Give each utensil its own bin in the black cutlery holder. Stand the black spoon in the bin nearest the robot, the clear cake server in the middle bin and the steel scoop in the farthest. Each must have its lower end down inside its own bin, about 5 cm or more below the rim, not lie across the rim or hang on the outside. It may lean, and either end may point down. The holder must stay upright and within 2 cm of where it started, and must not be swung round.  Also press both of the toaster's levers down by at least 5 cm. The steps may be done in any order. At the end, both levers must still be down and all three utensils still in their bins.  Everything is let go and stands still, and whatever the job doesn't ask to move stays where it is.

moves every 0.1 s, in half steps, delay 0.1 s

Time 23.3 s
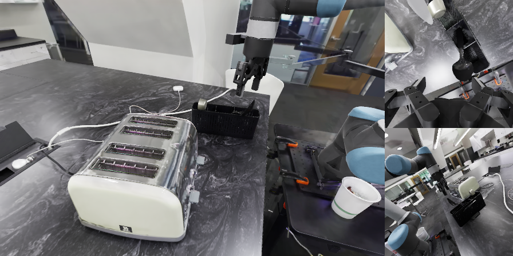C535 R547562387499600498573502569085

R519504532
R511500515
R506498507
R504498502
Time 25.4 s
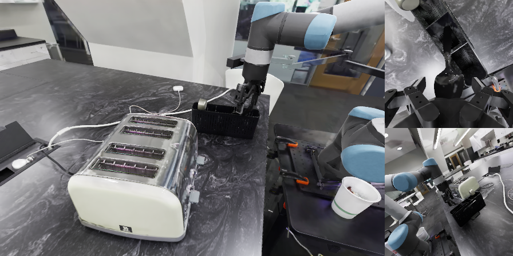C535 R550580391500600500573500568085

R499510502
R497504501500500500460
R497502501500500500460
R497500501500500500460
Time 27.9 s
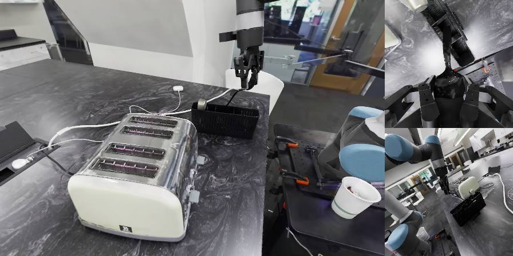C535 R549553392519596482572499570050

R586422496486492488490
R597454494492492493490
R600476493495492496490
R574488493
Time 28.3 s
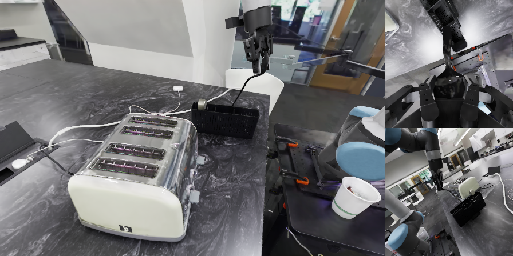C535 R559544392525594477569500572050

R550494494
R528498496
R513498499
R507498499
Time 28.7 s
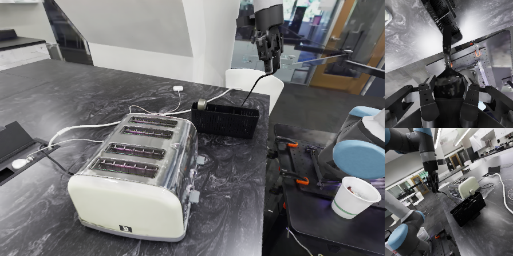C535 R564544391526594476568500573050

R504498500
hold
hold
hold
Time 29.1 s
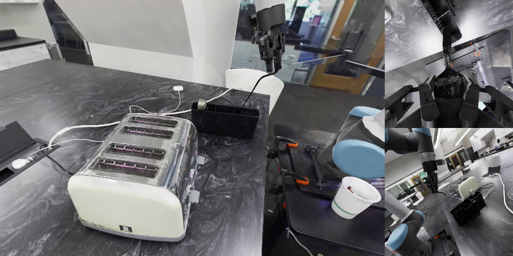C535 R565544391526594476568500573050

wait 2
R500516500503500503490
R503534499504498506490
R505566498509498510490
R508594497514496514490
R510614496517496518490
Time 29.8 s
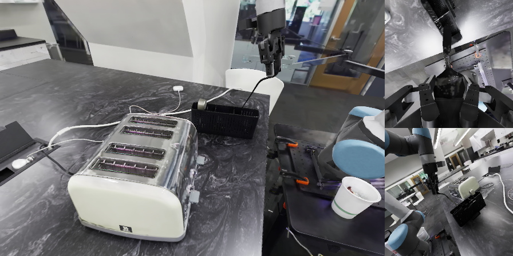C535 R565549391523595479568500574050

R512628496520496521490
R512628496520496521490
R512624496520496521490
R510610496518496520490
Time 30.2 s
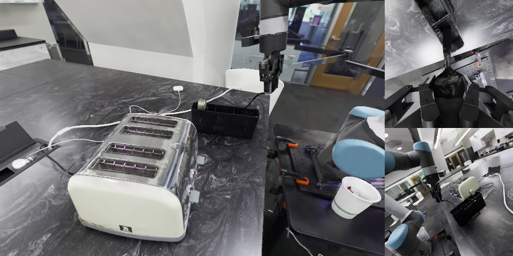C535 R567563391516598487567500575050

R510598496516496519490
R510584496515498517490
R509576495515498517490
R506554496510500513535
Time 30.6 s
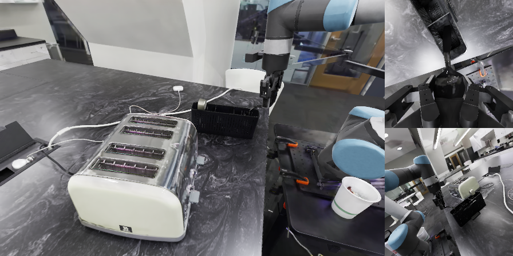C535 R568575390508599493566500575050

R503536497507500509535
R503520499504500506535
R500510500503500503535
R500504500502500501531
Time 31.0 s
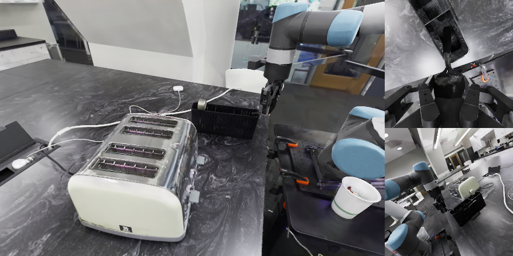C535 R569579390505600496566500575069

R500502500500500500516
hold
hold
hold
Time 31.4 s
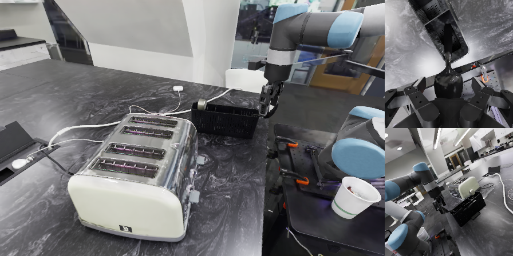C535 R569579390505600496566500575085

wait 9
R499480502
R497464501
R490434503
R483410506
R446418515501492503495
R415432524502488505495
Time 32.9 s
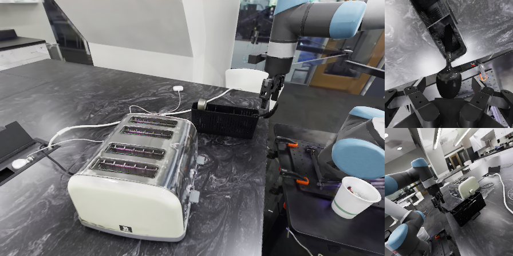C535 R567571390505600496565500576085

R372462532503480508495
R342486539505476509490
R320504543504472510500
R306516546506472511500
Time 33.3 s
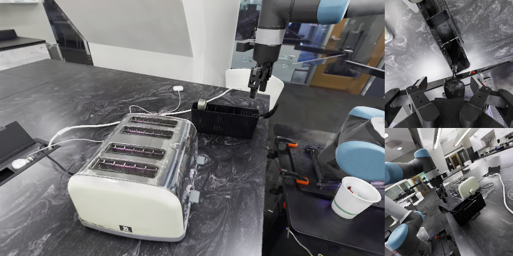C535 R552567395502600498559501581080

R299522548505470513500
R296526549505470513504
R296526549505470513505
R296528549505470513505
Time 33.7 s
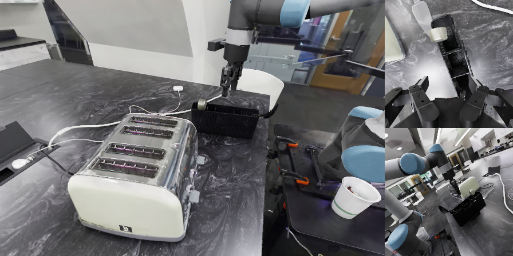C535 R528569401497600500549501587075

R301532544506470511505
R302536540506468511500
R319556525505468513500
R334576510505466513500
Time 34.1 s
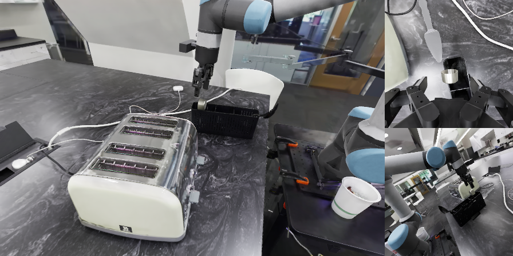C535 R505573406492600502537501593080

R359608486505466513500
R381634464507464514500
R408634456505468513500
R430626454506472511500
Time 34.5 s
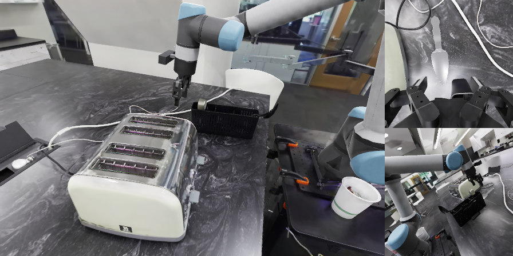C535 R488586405486599503524501597080

R454592464503480508500
R474562474502486505500
R487536484501492503500
R496520490
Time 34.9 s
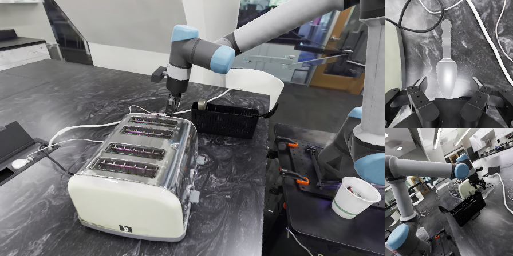C535 R483596401483598503516500599080

R499512493
R500508496
R502506496
R502502496
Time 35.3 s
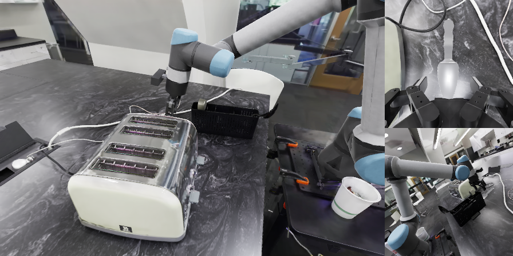C535 R482597401483598503515500599080

hold
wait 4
R497514501
R495528502
R490554503
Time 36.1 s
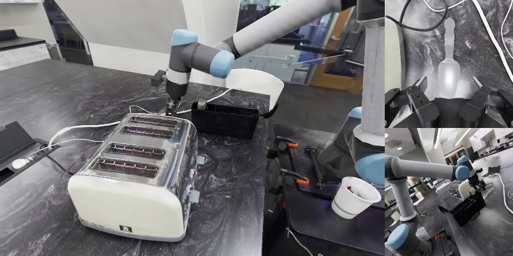C535 R482598400483598503515500599080

R486576503
R486578503
R486574503
R488564502
